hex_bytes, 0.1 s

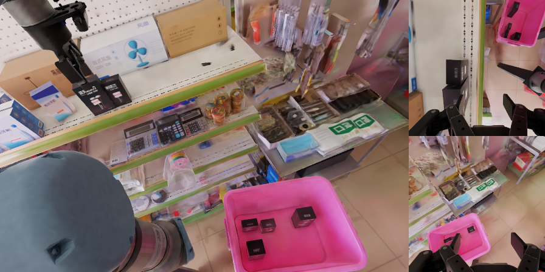R 415 327 180, 15 87 48, 96 0 -29, 88. L -382 309 460, 0 100 0, 36 0 -93, 71. Camera 463, -13 80 59, 99 16 0

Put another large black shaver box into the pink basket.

8008008008008008000007D379083B8008008002F3
